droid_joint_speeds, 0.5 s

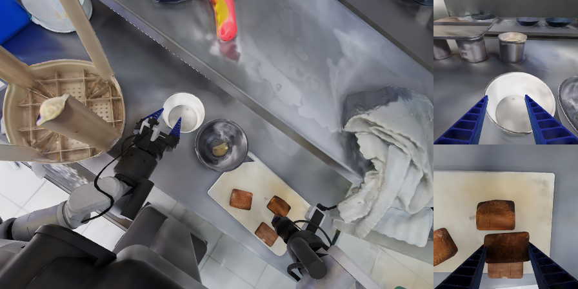R joints -67 -79 67 -141 -63 79 -3, 297 -220 76, 31 -3 -95, -6 -100 1, 62. L joints 25 39 -20 -144 -41 49 23, 363 282 121, 96 14 -26, 14 -99 0, 58. Camera 213 147 760, 24 -5 -97, 56 -81 18

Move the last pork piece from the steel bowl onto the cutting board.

[0.25, -0.05, 0.12, 0.08, 0.30, -0.20, 0.05, 0.40, 0.00, 0.00, 0.00, 0.00, 0.00, 0.00, 0.00, 0.43]
